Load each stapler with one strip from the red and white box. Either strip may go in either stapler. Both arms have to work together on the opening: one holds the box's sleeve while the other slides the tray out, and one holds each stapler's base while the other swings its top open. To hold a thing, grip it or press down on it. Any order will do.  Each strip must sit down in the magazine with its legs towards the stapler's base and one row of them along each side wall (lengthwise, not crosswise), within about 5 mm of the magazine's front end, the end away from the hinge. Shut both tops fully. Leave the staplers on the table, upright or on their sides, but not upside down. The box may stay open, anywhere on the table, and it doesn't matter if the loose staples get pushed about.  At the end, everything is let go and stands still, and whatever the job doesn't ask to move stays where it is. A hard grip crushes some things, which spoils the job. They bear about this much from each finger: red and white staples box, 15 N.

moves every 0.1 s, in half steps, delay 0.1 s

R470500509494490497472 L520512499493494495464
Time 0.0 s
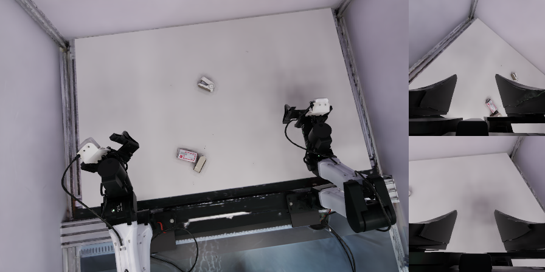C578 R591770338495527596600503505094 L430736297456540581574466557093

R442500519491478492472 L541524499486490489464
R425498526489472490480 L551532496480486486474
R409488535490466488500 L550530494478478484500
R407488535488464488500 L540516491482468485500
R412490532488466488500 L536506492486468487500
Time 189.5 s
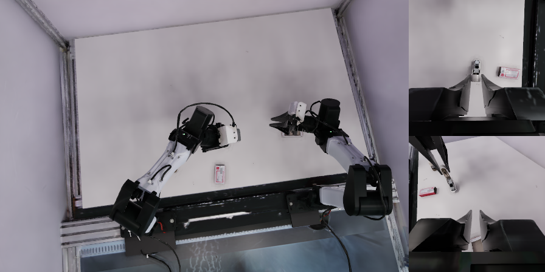C578 R563768321407526525527502596018 L518771303566574508509503400022

L452530482486492573490
L452524482488492571490
L450520482488490571490
L448518481488488571490
L448518483488488573490
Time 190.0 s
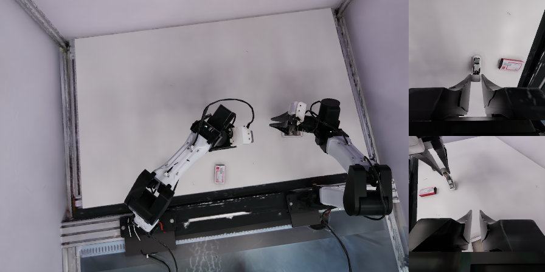C578 R563768321407526525527502596018 L517774303535594505508502400022

L446516483490488573490
L446514481490488573490
L445510479490488573490
L446510481491488567490
L448510481491490563490
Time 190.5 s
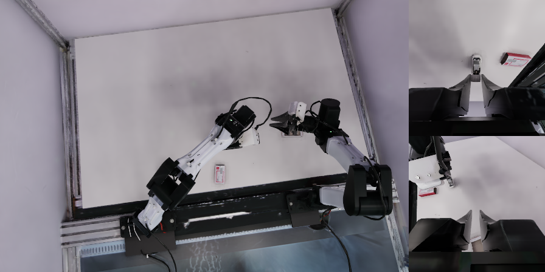C578 R564768321407526526527502596018 L515778303501600501510501400022

L448516481492490558490
L454518482493492552490
L458510485495494540490
L464508486496494534490
L467506488499496530490
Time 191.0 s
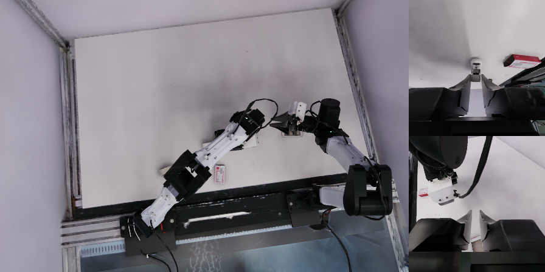C578 R564768321407526526527502596018 L513783302478597497512500401022

L473508491499496528490
L475510490498496526490
L477512490498496522490
L477516490497496520490
L479520490497496518490
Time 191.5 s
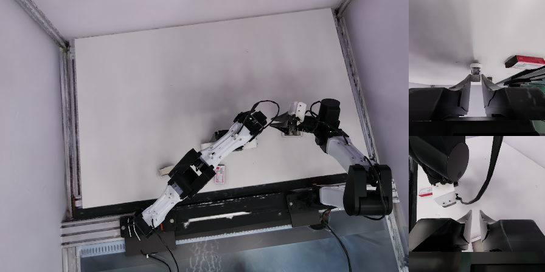C578 R564768321407526526527502596018 L512784302469595498512501401022

L481522491497496516490
L483520491498496514490
L487518494498496512490
L487518492496496510490
L487518492496496510490
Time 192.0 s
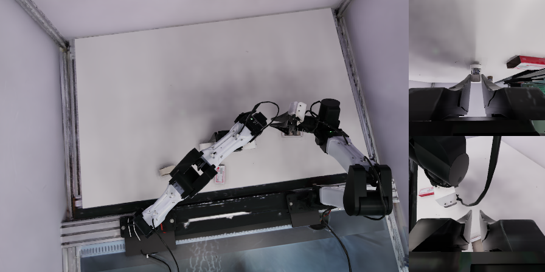C578 R564768321407526526527502596018 L511785301466594498511502401022

L487518492496496510490
L489516492496496510490
L489516492497496508490
L495514495497496504490
L499510496
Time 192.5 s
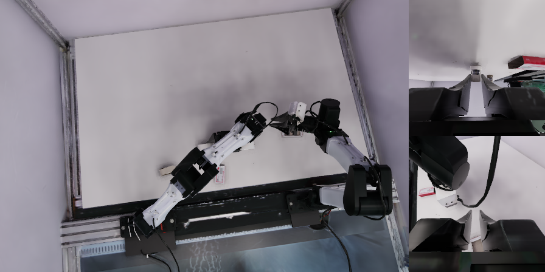C578 R564768321407526526527502596018 L509786301461592497512502401022

L501508496
L501508496
L501508496
L501506496
L501506496
L501508496
L501506496
L501506496
L501506496
L501506496
L501506496498500500539
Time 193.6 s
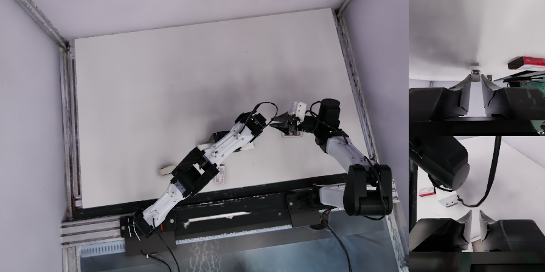C578 R564768321407526526527502596018 L509786301461592497513502401022

L501506496498500500539
L498502498500500500531
L492482501
L491472505
L493472505
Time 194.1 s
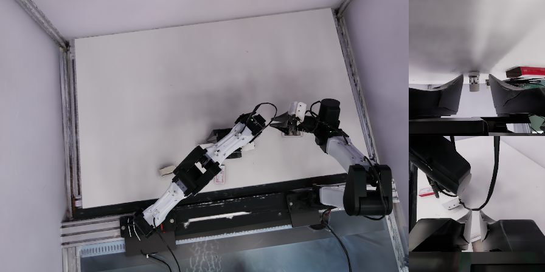C578 R564768321407526526527502596018 L510790300463593494514499401060

L493474503
L493474503
L493476503
L493454503
L494440501
L492426501498500498500
L493416503501500492500
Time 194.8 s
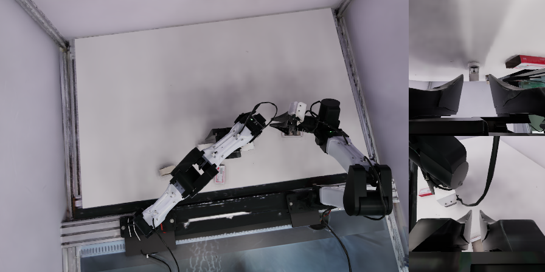C578 R564768321407526526527502596018 L509784300462592495514500401060

L479418503502500476500
L465424500502500462500
L456436499500502453500
L457450505501502445500
L486482514501504456500
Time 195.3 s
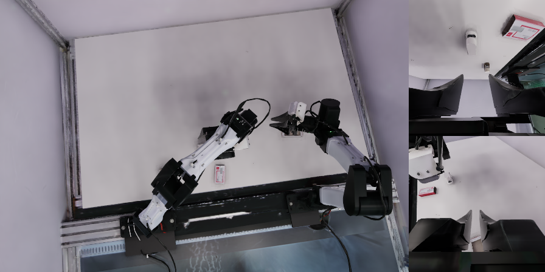C578 R564768321407526526527502596018 L501767297475597497515501401060

L510506516501506470500
L527524519499506482500
L530532515496506489500
L524530512495506491500
L522528512495506493500
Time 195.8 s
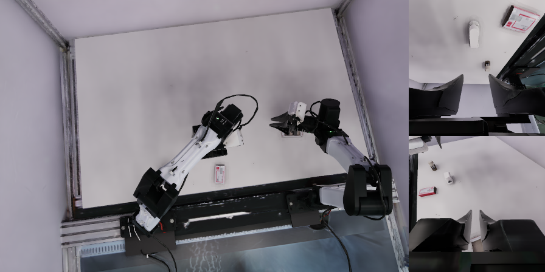C578 R564768321407526526527502596018 L497762298488599499516501401060

L518526511497504495500
L513522508
L507510507
L503500505
hold
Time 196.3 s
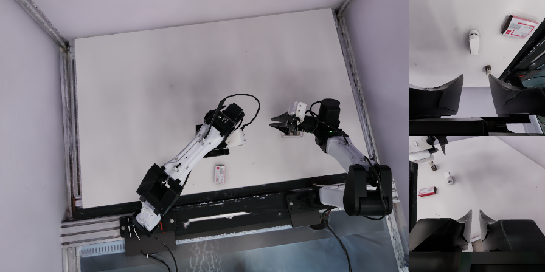C578 R564768321407526526527502596018 L500766299490599497514499401060

L498496500
L498496502
L498496502
L498496500
L498496502
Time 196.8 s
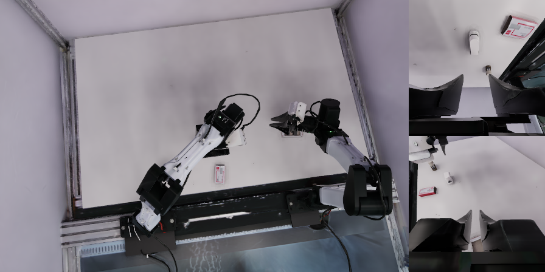C578 R564768321407526526527502596018 L500766299490599497514499401060

L500496502
hold
hold
L500496502
L500496502
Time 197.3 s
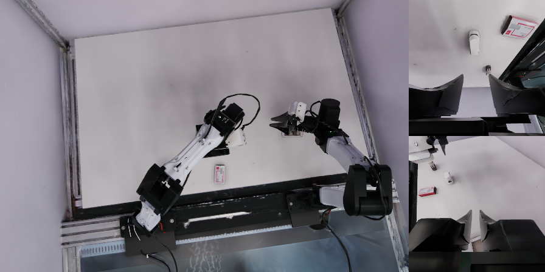C578 R564768321407526526527502596018 L500766299490599497514499401060

hold
hold
hold
hold
hold
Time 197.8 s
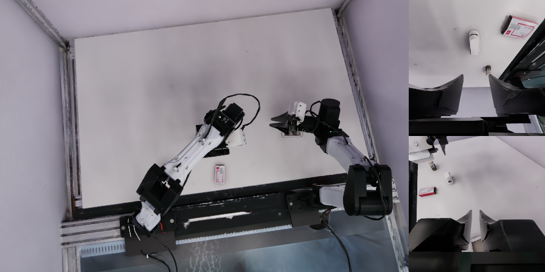C578 R564768321407526526527502596018 L500766299490599497514499401060

done
